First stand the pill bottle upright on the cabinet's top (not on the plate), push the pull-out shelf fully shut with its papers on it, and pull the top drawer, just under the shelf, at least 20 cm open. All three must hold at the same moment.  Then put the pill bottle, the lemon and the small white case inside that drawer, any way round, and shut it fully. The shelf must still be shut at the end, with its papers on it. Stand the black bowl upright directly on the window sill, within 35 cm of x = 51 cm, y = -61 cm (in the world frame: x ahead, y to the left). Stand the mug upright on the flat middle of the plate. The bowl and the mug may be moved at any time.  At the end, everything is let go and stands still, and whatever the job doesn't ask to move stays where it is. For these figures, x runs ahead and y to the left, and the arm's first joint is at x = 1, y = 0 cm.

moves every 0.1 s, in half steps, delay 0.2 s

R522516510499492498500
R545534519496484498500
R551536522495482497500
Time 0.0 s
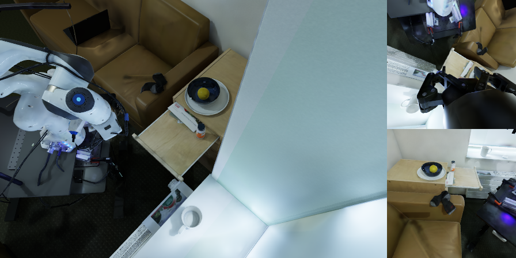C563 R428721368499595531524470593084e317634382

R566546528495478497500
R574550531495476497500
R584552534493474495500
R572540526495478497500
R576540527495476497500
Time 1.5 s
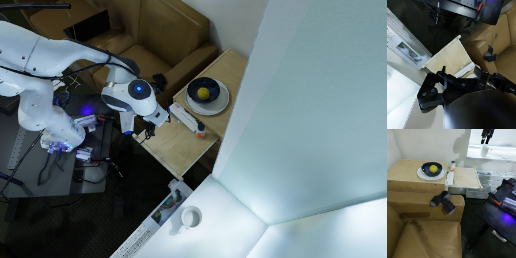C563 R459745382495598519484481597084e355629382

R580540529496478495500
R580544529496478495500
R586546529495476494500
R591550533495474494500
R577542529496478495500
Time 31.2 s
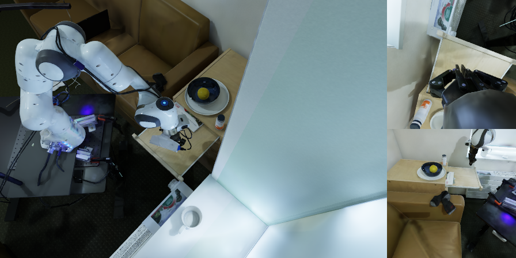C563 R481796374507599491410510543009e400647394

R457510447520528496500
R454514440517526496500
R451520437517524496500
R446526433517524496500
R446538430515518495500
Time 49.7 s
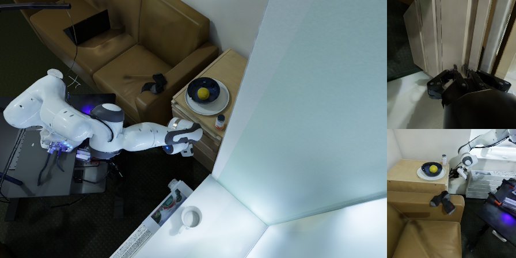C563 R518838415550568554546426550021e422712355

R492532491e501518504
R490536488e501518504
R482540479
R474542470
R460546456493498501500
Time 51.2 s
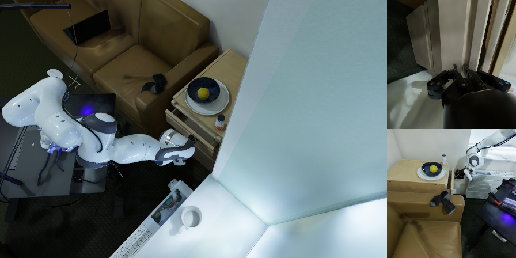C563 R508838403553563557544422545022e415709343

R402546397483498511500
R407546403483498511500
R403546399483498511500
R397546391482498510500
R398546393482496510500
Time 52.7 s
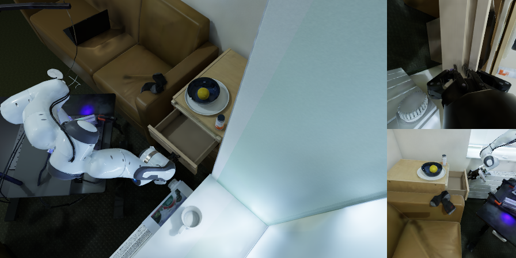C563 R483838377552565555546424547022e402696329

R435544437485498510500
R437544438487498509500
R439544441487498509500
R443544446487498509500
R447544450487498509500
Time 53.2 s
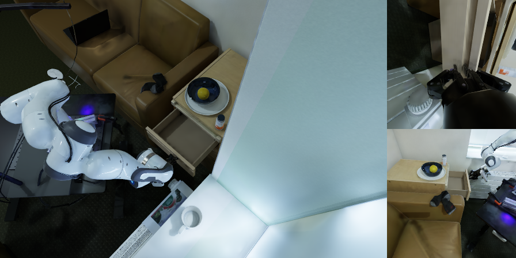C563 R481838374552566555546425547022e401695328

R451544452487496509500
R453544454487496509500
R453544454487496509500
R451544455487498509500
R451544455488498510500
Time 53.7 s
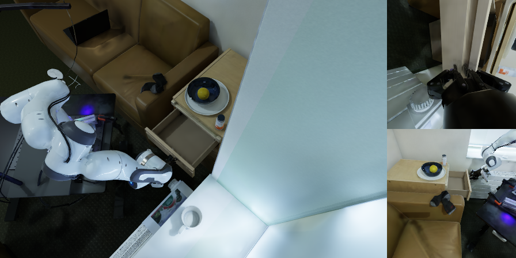C563 R480838373552566555546425548022e400694328

R451544455488498510500
R466524469490498506500
R479502484493498504500
R468472472494498502500
R459442461494498502500
R463398469485492505540
R467362486478486505540
R480340514471476509540
R489336530465472511540e490314614
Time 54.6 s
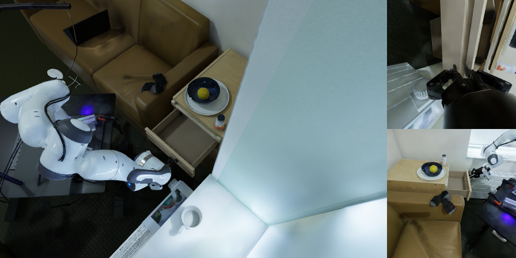C563 R481832368553567552545426549029e398688329

R505354546458466515540
R518376555455462518533
R524408553455462518524
R525434542458466515515
R521454527464472513506
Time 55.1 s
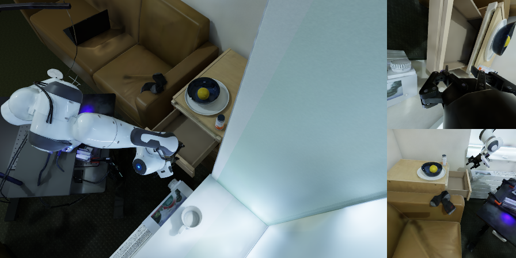C563 R490805375542577548536437568073e400664346

R524466519468474512500
R531470515469474510500
R534470515472474511500
R538468520472474511500
R542468522472472511500
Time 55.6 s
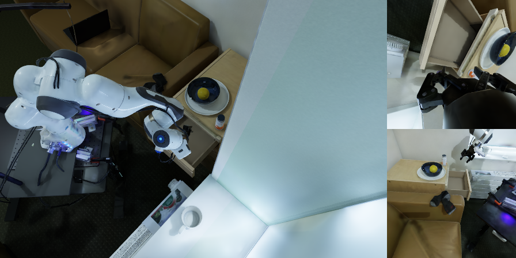C563 R501793385530588538525455585084e404655368

R541470520472474511500
R544472520472474511500
R545474519472472511500
R547476515472472511500
R551482514472474511500
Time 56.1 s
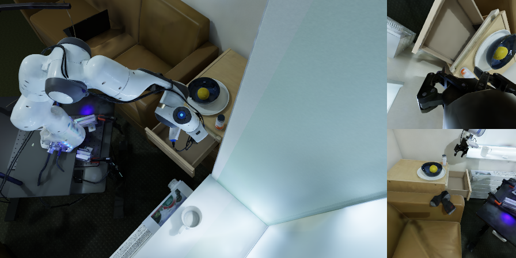C563 R513783394520594528511470595084e406654381

R557492514472474511500
R563500515472474511500
R569514520474474512500
R571524521475476514500
R570532517476478515500
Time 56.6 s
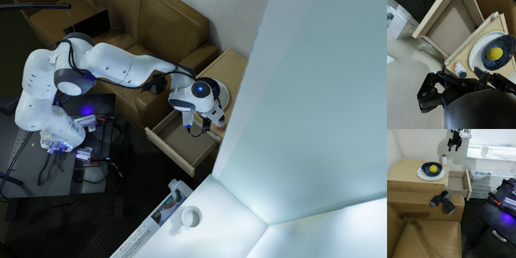C563 R524773403513598516496484599084e409657389

R562536508479484513500
R556540497482486510500
R548544491484490509500
R540544485487492509500
R534542481488494508500
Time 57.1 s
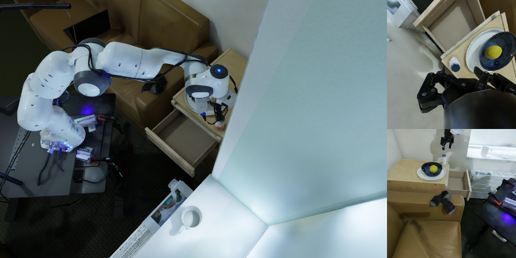C563 R534771412506600507485493599084e417668396

R529540478488494508500
R525538476490494506500
R523538475490496506500
R520538475488496505500
R520538475488496505500
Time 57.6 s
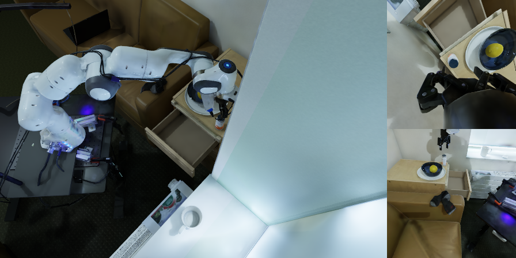C563 R539772415502600504481496598084e422678398

R515538471490498503500
R511538467493498504500
R506538461493500504500
R503536458493500504500
R502534456493500504500
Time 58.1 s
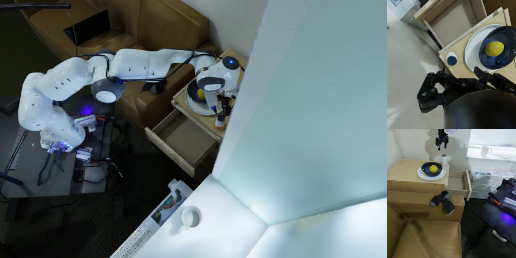C563 R542772418501600502479498598084e424684400

R501534457494500502500
R500530466
R500522476
R502510487
R503500497
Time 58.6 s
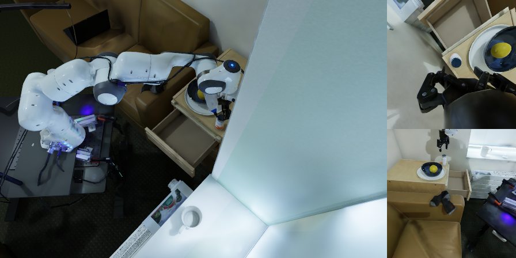C563 R542776413500600499479501598084e425687399

R504496505
R504496507
R501498507
R501500504
hold
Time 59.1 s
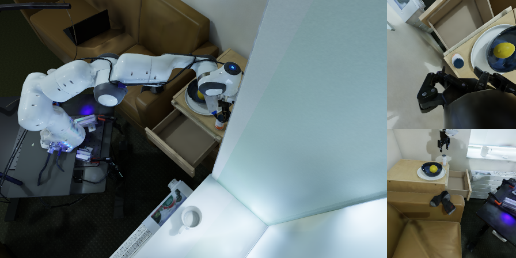C563 R542776412500600499480501598084e425688398

hold
hold
R496500498
R496500498
R496502501
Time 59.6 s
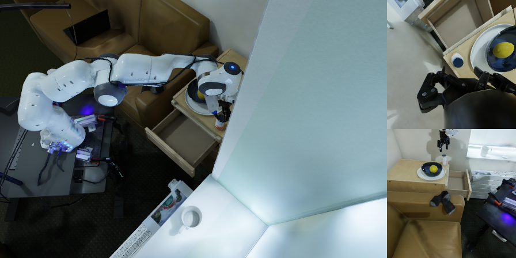C563 R543776412500600500479500598084e425688398

R496500501
R496500501
R497498500
R497496500
R497496500
R497496500
R497524500
R497552500
R497552500
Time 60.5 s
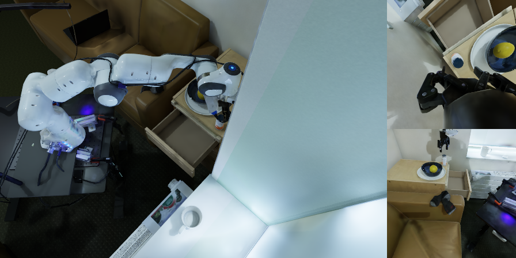C563 R542777412500600500479500598084e425688398

R498562501
R504564502
R505564503
R508550503
R508544503
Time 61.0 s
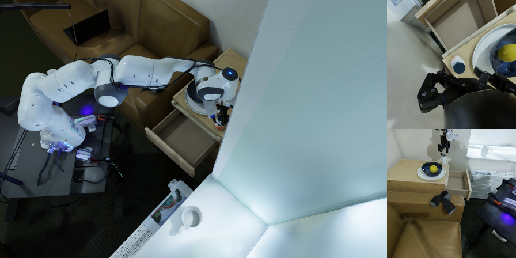C563 R541785412500600500479500598084e426689398

R510538505
R511536504
R511534504
R511534504
R511532504
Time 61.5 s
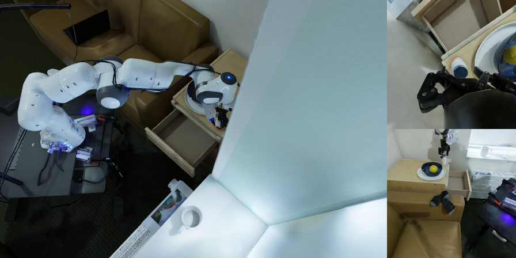C563 R540792412499600500479500598084e426692399

R511532504
R512528505
R514522504
R514518504
R514514504
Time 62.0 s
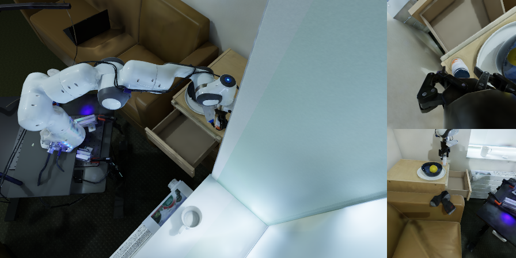C563 R540795412499600499479500598084e427694399

R514512504
R514512504
R514512504
R514510504499500498460
R514504504500500497460
R511500504499500498460
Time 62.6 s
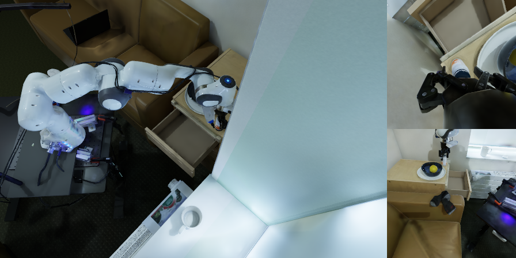C563 R540797412499600499479500598082e427695399

R507496502500500500460
R501494502500500500460
R497496500500500503460
R494496500500500503460
R494496500500500503460
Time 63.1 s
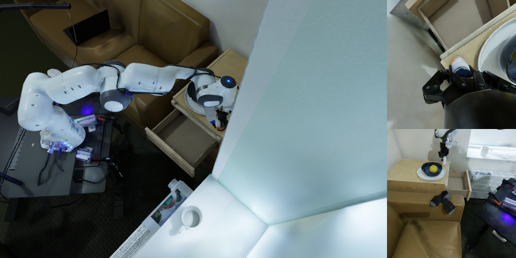C563 R542798413501600500479501598050e427698399

R494498500500500503460
R496498498
hold
hold
hold
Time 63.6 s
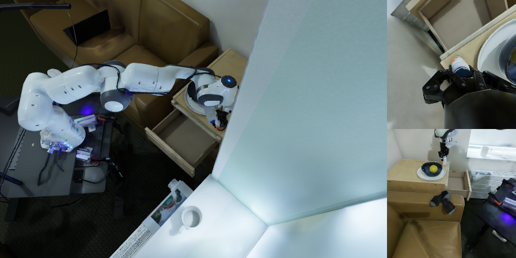C563 R542797413500600499478500598050e427698399

hold
hold
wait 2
R480470486500496500490
R460442471500492500490
R434444456500484500490
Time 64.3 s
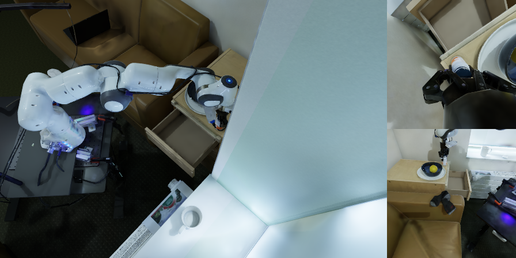C563 R541797412499600499478500598050e427697399

R412454449502478499490
R392472445503474500490
R401484458501480502490
R395490463501478502490
R392492466502476499490
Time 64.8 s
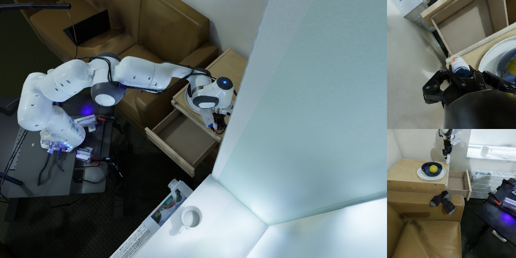C563 R535792404500600499468501595050e424683396

R385492464502472499490
R403488472502478499490
R400492472503476497490
R400496472502472496490
R392502469502468496490
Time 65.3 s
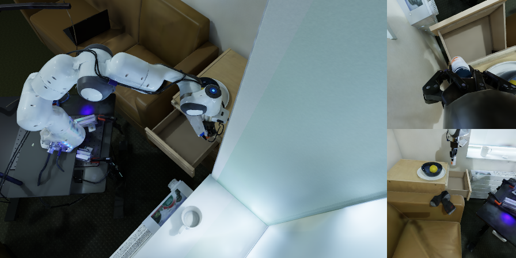C563 R521794396498600499457500590050e419670393

R409500480502474496490
R419516485502474496490
R427534491502474496490
R430552492500472494490
R443542498500476494490
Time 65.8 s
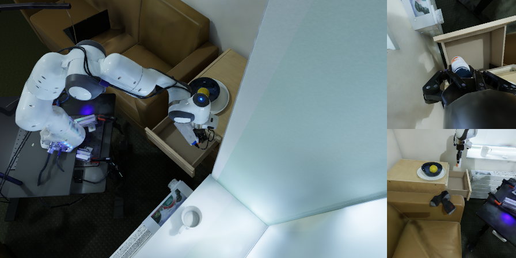C563 R509798388498600499445499583050e415664389

R459552504500480494490
R472564511502480496490
R479580513502480496490
R485568516502484496490
R489574515503484495490
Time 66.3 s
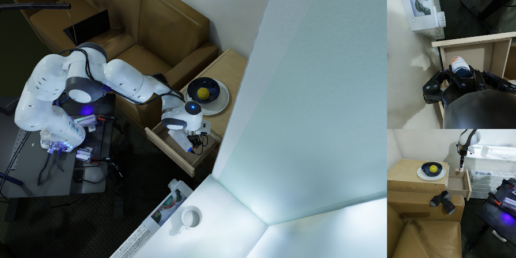C563 R501808385498600499436499577050e416665387

R493578514503484495490
R498584513503482495490
R499566514503486495490
R503564516503488495490
R506556519502490493490
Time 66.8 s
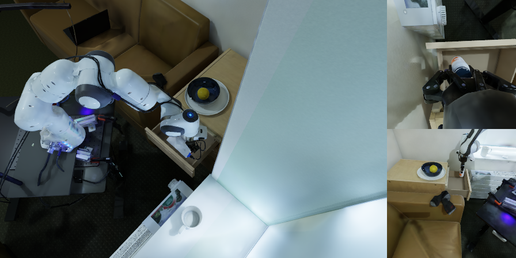C563 R498823384497600498430499572050e420673386

R507552520503490492490
R507544520505492493490
R507538520503494495490
R507530520503494495490
R508524519505494493490
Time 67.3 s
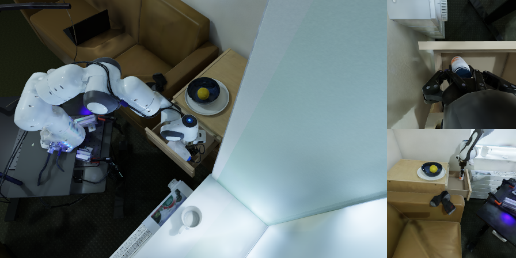C563 R498834384497600498428499570050e424681386

R507520520505494493490
R506520519503496495490
R504518520503496495490
R505518522503496495490
R504514520505496493490
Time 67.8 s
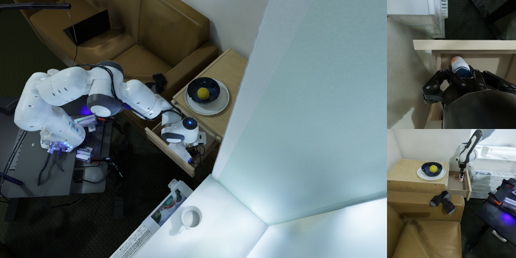C563 R498839383497600498428499569050e425685386

R504508520505496493490
R504504520505496493490
R504500520503496495490
R504498520503496495490
R503498521503496495490
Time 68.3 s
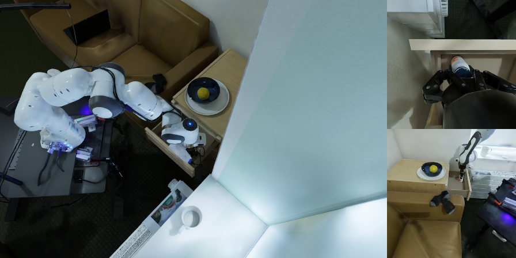C563 R498841383497600498428499569050e426688386

R501498520503496495490
R498498513
R494498505
R493498501
R493496501
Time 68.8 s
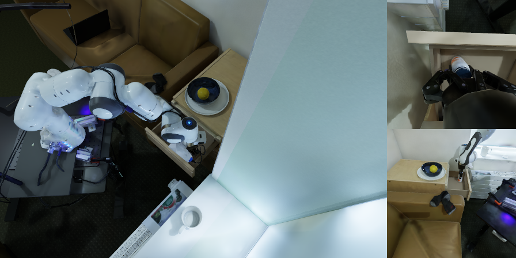C563 R499841386500600499426500567050e426688385

R496496501
R496496501
R496496501
R496496501
R496496501
R496496501
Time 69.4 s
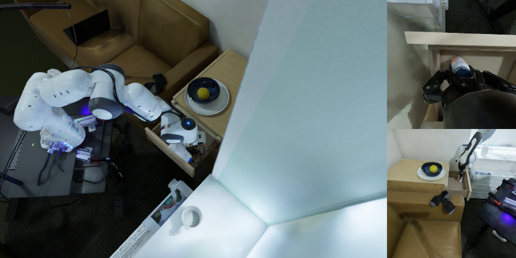C563 R499841386500600500426501567050e426688385

R497496500
R500496500
R502496499
R503496500
hold
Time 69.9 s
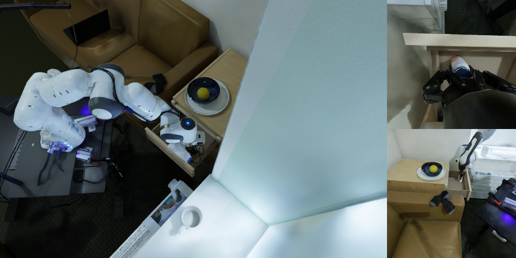C563 R498841386500600500426500568050e426687385

hold
hold
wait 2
R499500498498500501522
R499500498498500501522
R499500498500500500522
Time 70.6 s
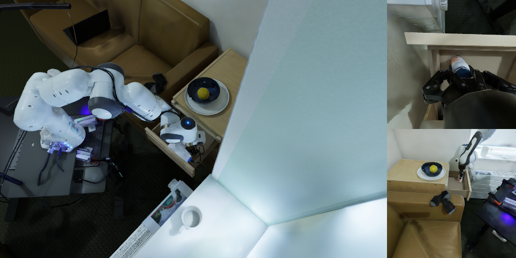C563 R499841386500600500426500568050e426687385

R499500496498500501514
R499502496498500501506
R499502496
hold
hold
